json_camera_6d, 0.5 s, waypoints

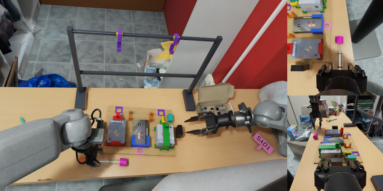R 187 134 904, -91 23 34, 0 -83 55, 51. L -166 248 820, 13 55 83, -1 83 -55, 43. Camera 873, 14 -55 -83
{"right": {"position": [0.187, 0.134, 0.904], "rotation": [-0.410, -0.503, -0.761, 0.001, -0.835, 0.551], "gripper": 0.051}, "left": {"position": [-0.166, 0.248, 0.820], "rotation": [0.992, -0.066, -0.112, -0.007, 0.834, -0.552], "gripper": 0.043}}

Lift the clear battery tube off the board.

{"right": {"position": [0.187, 0.134, 0.904], "rotation": [-0.410, -0.502, -0.761, 0.001, -0.835, 0.551], "gripper": 0.050}, "left": {"position": [-0.163, 0.260, 0.837], "rotation": [0.991, -0.064, -0.115, -0.011, 0.832, -0.555], "gripper": 0.044}}
